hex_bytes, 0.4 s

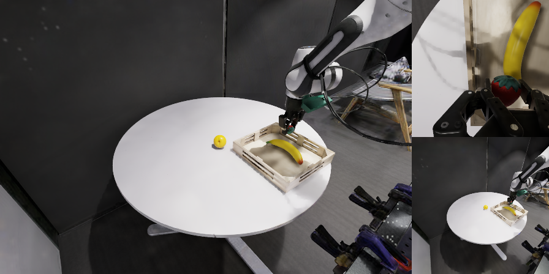R 349 502 749, -1 100 0, -86 0 -52, 44. Camera 588, -2 57 82, 100 4 0

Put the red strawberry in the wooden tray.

8A4A168A5800800800F15
